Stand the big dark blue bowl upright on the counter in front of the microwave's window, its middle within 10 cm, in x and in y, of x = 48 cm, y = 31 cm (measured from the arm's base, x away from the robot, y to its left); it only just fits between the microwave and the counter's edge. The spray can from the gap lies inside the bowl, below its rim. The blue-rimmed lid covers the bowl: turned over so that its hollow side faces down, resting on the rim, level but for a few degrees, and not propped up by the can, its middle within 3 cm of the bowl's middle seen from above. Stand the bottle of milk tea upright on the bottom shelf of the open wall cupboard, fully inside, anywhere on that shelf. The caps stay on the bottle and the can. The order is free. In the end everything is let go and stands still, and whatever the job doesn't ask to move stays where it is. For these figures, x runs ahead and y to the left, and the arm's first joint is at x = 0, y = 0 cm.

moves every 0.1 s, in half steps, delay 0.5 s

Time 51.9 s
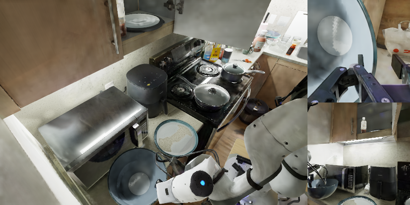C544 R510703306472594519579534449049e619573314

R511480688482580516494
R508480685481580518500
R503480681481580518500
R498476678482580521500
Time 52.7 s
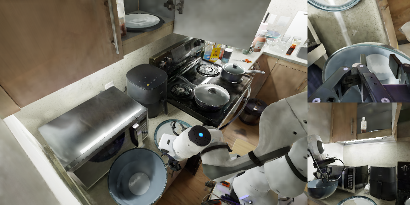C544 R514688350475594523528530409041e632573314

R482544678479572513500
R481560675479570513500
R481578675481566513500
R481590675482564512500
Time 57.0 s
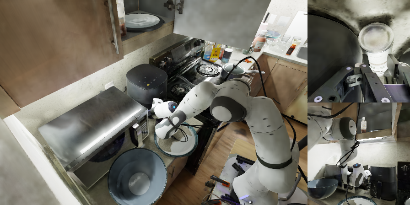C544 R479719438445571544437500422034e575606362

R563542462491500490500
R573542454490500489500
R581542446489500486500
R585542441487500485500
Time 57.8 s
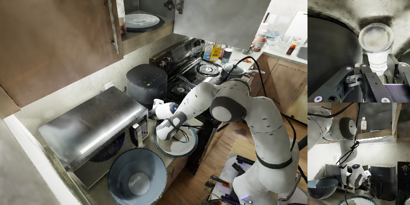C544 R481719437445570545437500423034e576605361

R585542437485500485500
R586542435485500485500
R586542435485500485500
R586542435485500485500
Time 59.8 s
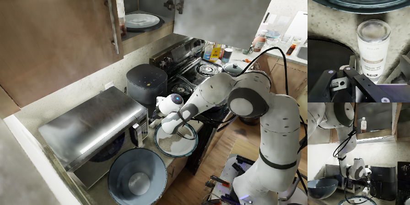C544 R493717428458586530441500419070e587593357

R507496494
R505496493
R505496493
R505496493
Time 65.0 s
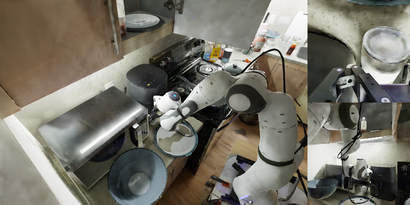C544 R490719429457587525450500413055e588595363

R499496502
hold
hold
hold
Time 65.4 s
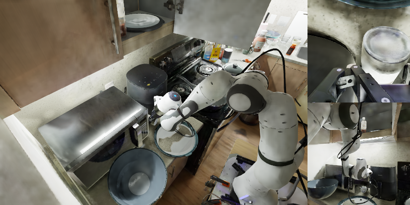C544 R491719429458587525450500414055e588595363

R533484480496502494490
R569468458491504485490
R601450440487506479490
R619438428483508473490
R636428425482506470490
R647428425482502470490
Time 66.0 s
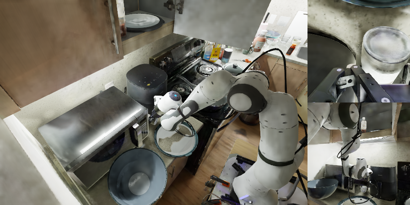C544 R492719428458587525450500414055e591592360

R662428431484496471490
R671430440485490469490
R662430436487482475490
R644430430488476477490
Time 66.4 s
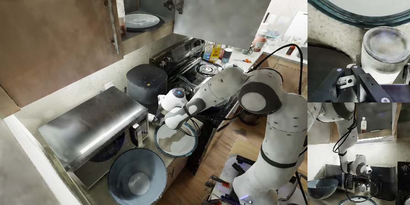C544 R507711420469593519448500415055e599584351

R604434413492466488490
R571436398495458496490
R526442376499448506490
R495444358501440513490
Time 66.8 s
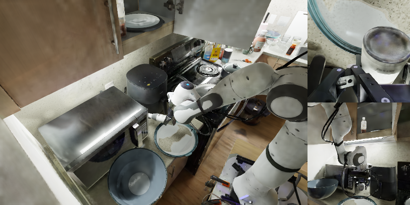C544 R528704413481598511452500412055e609577337

R468448346502436521490
R455448345501434522490
R439454351500434524490
R424460359498434523490
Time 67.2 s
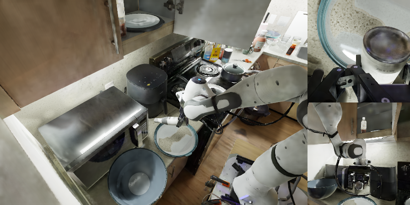C544 R540695397483598504474499403055e621573320

R400472370494434524490
R380482381490434522490
R359492389487434520490
R339498400487436519490
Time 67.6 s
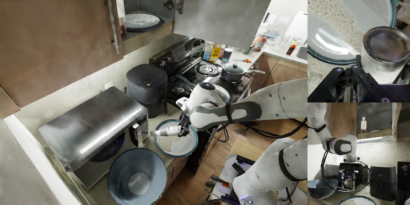C544 R534690377474596499504500400055e629573311

R327508406486436518490
R319514409485438515490
R339536424485446513490
R357552437487454510490
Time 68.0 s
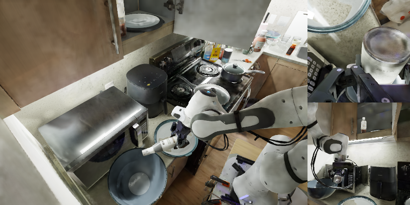C544 R519686354464592485542501409055e631573312

R396582463489470506490
R426604480490482502490
R447620496493492501490
R460626502
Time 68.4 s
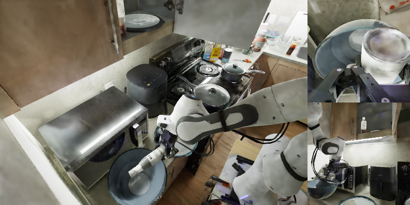C544 R501687341463588471565502424055e620573319

R464612502
R465594500
R463570499
R462552501
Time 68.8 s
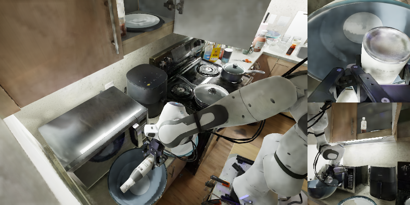C544 R492702336465586463574500433055e603576327

R464532502
R468520503
R472514503
R474510504
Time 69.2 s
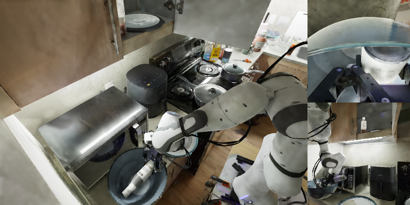C544 R492715336466586462574500433055e594580331

R475510502
R475510502
R478510501
R483508499
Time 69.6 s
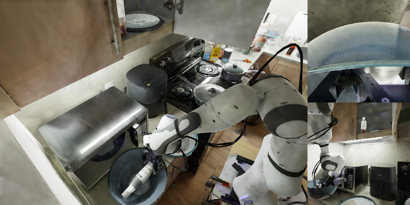C544 R491717336466586462575500433055e591581332

R489504500
R496500500
hold
R502496501
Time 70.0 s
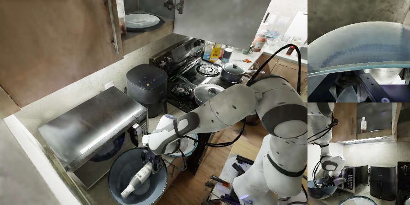C544 R489718336465586462574500433055e590582332

R504496500
R504496500
R504496500
R504496500
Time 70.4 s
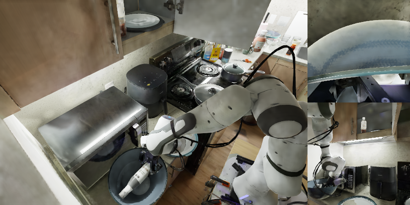C544 R487719336465586462574500433055e588583333

R504496500
R505496498
R503496497
R503496497
R503496497
R505496498
R505498498
R505498498
R505498498
R503500497
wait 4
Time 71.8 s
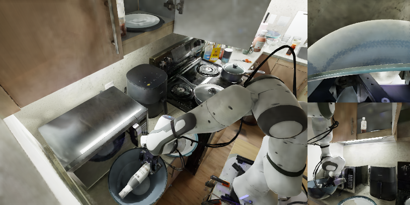C544 R487719336465586462574500433055e588583332

R500500500500500500520
R500500500500500500520
R500500500500500500520
R500500500500500500513
hold
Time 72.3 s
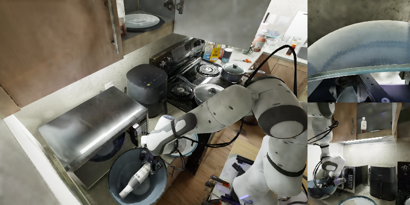C544 R488719336465586462574500433055e588583332

R501504498
R501504498
hold
hold
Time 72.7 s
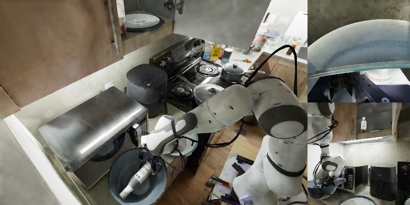C544 R488718336465586462574501433074e588583332

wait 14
R505458509
R511416516
R517374521
R525344527
R540344533496502500500
R553358539492508499500
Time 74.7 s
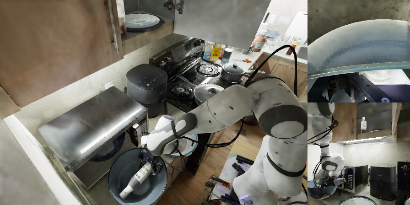C544 R488718336465586462574500433075e590582332

R572402554479520497500
R584438568469532495500
R590470579458542497493
R590484583449550497493
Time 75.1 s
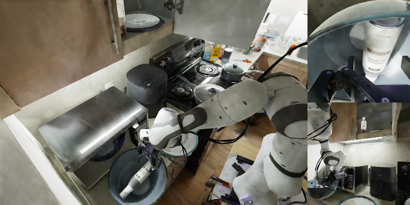C544 R487701339464585461573500432075e598578329

R587488585446554498492
R584486583445554500500
R581484579444554499495
R580480577443556501500
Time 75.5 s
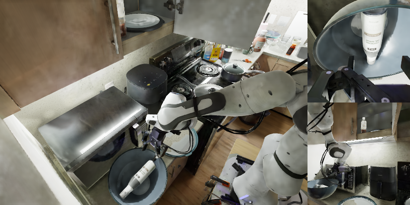C544 R497689350457578454560487421070e610575328

R577480578443556501495
R577482578443556501500
R578488576443556501494
R580492577443556501500
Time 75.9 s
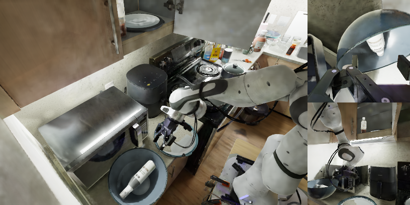C544 R508689364444565448536463414063e613574331

R588506567443554501494
R594518559445554502500
R609538546445554502500
R619550533446554503500
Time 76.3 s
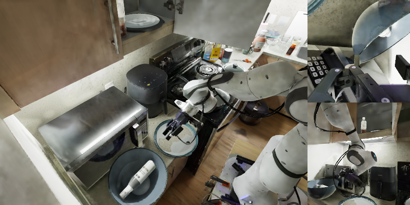C544 R519687377428550451511439421057e616574335

R632566519446554504500
R643576508447554505500
R650584503449554506500
R653590500450556504500
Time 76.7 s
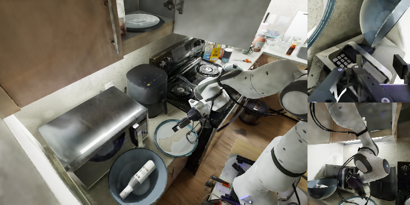C544 R531690386417540460492422438053e618575338

R653592500452556505500
R651594499452554505500
R627596499460546506500
R605596500467538505500
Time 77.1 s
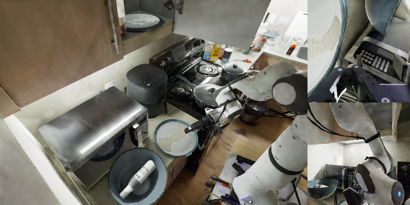C544 R555703388407531478477408468053e619577347

R555596500479524504500
R518594504489512504500
R497568503496502505500
R491544500
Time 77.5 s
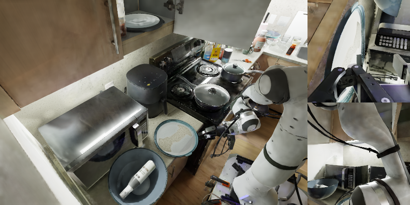C544 R577716389404527498473404498053e619584361

R497522503
R502506505
R502498505
R500496504
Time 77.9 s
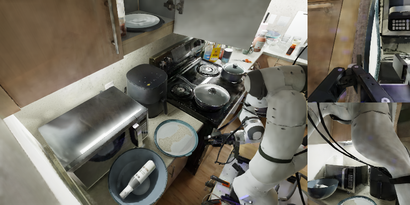C544 R581728388404527504473404507053e617593373

R501496503
hold
hold
hold
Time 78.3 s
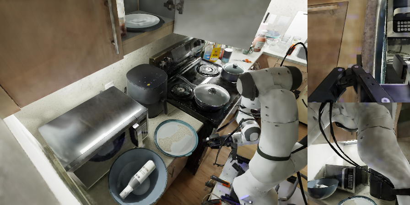C544 R581730388404526503474404507053e615597378

hold
hold
hold
hold
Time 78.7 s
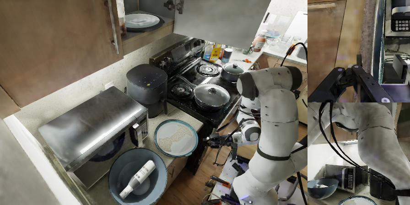C544 R581729389403525504475403507053e615597378

hold
R481506505
R460514511
R442516518
R435520519
R440520517
R448522514496498494500
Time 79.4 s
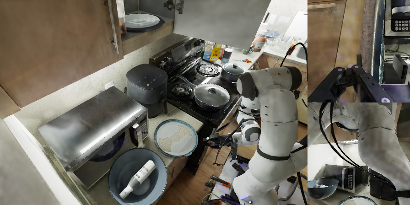C544 R580729389403524504476403506053e615598378

R467518510497498492500
R482516505495500491500
R494512504494500493500
R499510502494502493500
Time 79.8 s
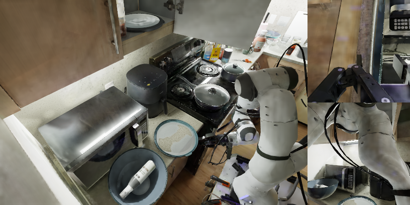C544 R571730392403522504478403505053e612599379

R499510502496502494500
R499510502496500494500
R498508499496500494500
R498504499
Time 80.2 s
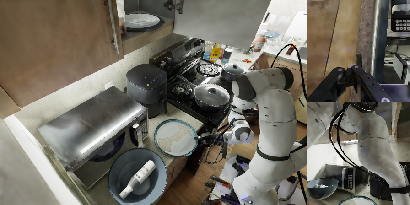C544 R568731393403522504478403505053e610599379

hold
R499498502500500500460
R501496503500500500460
R503494503500500500460
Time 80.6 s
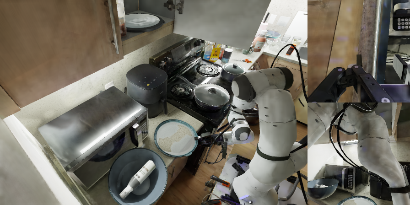C544 R568732393403524504476403506053e610599379

R503496503500500500460
R502494501502500501470
R500496500502500501480
R501496498500500500488
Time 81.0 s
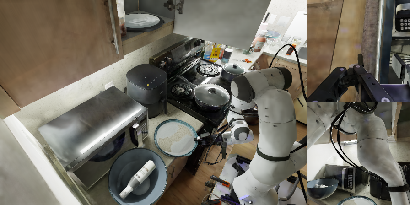C544 R568733393403525503475403507040e609599378

R499496497500500500488
R499496497500500500488
R499496497
R499496497
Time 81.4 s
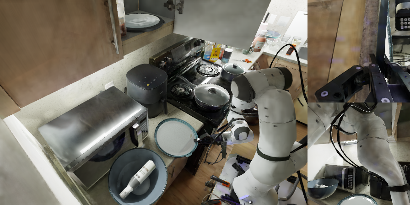C544 R568733393403526504475403507012e609599378

R499496497
R500498496
R502476495
R508454492
R510434491
R511418490
R506432492
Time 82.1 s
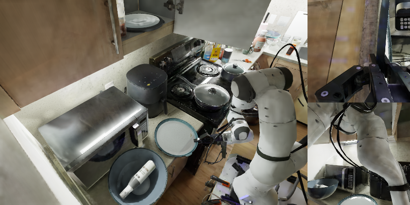C544 R568732393403526504475403507012e609598377

R503454493
R501474492
R500490491
R501498494
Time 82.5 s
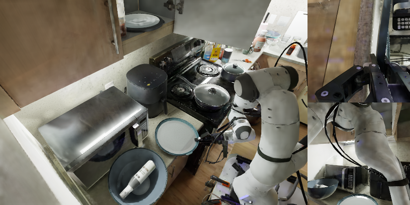C544 R569727393404526504474404508012e611594373

R500500496
R501500498
hold
hold
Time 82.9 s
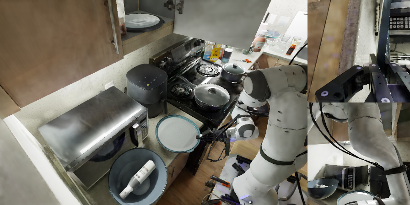C544 R569721392403526505475404507012e614588367

hold
hold
hold
hold
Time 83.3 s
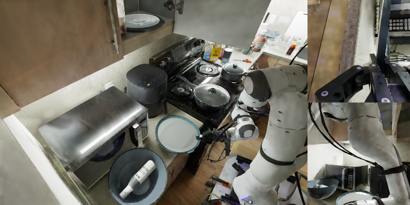C544 R569721391403526504475404507012e614588367

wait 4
R511462500488498501490
R521424503475494502490
R525390507460492502490
R521368512449492502490
R510362511437492498490
R502366510427490496490
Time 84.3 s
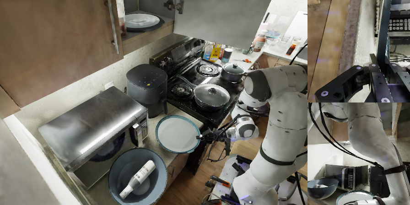C544 R570721391403526503474404508012e616586365

R489368506409488493490
R479368504392484492490
R466376503374482488490
R459386504360480484490
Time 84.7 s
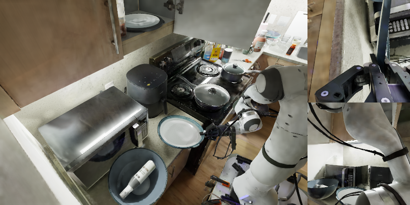C544 R574704392404524488473410535012e622580353

R456412505356478480490
R458434506355476477490
R467464505354476475490
R476482505355478473490
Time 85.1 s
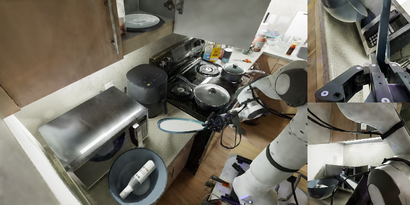C544 R572684393406516471467442575012e626576346

R480496500358482470490
R481500498361486469490
R474506484371488469490
R465508469380488471490
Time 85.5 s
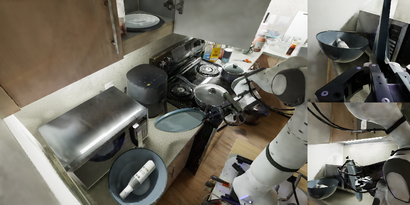C544 R567672392410502456456501590012e623578349

R448512435387488470490
R432514407392490468490
R417512382411492469490
R406512371428496470490
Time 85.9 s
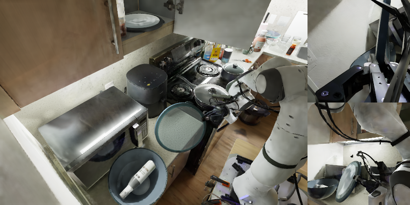C544 R566671388413484453457571555012e617583359

R386506377454500475490
R369496385471502481490
R350494405485504485490
R335496418493504486490
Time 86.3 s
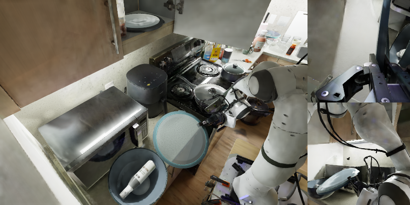C544 R557675375414476456469595508012e614583359

R346502438497504488490
R363508453500504489490
R398530474501504492490
R424550495501506492490
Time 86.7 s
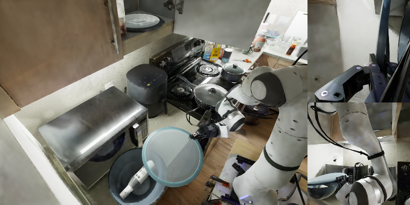C544 R538677359412477458479597492012e610581351

R447568507501506494490
R457586514500506496490
R468582512501506498490
R476574509
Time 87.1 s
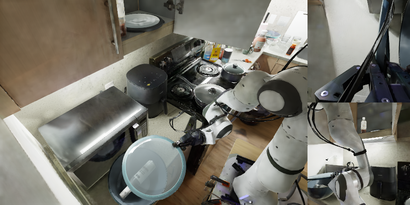C544 R519678349412482457484598492012e605580346

R482556507501506503490
R484540506500506504490
R486528507502506505490
R487526505505506504490
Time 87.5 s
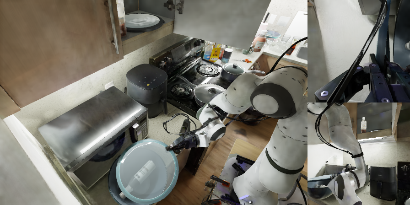C544 R514686350411485457487599491012e599583349

R488524503505506504490
R490522502505506502490
R490520502505506502490
R490520502505506502490
